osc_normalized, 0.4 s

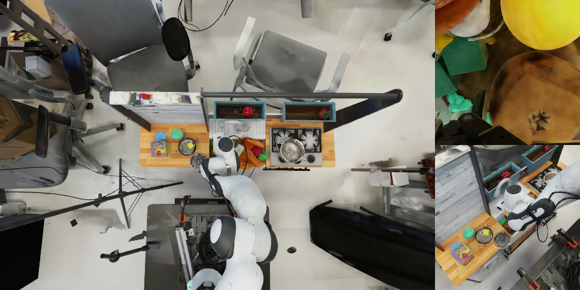R 612 -17 52, -4 9 -99, -88 47 8, 86. Camera 528 -16 1308, 10 0 -99, 4 -100 0

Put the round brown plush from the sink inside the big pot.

[0.010, 0.003, 0.008, 0.003, -0.007, 0.004, -0.42]
